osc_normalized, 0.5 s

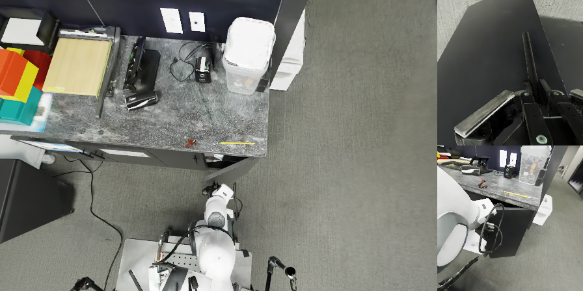R 629 -63 -152, 45 9 -89, -21 98 0, 13. Camera 538 -96 1039, 25 4 -97, 14 -99 0

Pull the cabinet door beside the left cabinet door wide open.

[-0.006, -0.008, -0.001, 0.004, 0.006, -0.005, 0.06]
